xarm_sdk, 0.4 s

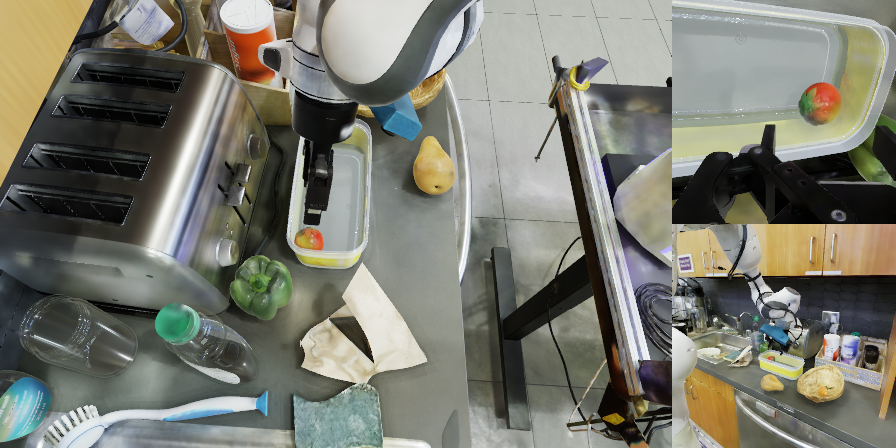R 551 77 90, 13 36 -92, -10 93 35, 75. Camera 497 376 607, 3 -46 -89, -100 -7 0
arm.set_servo_cartesian([550.8, 76.6, 90.1, 159.4, 9.1, -177.0])
arm.set_gripper_position(733)

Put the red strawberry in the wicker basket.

arm.set_servo_cartesian([552.5, 85.0, 42.5, 160.9, 9.0, -176.8])
arm.set_gripper_position(732)
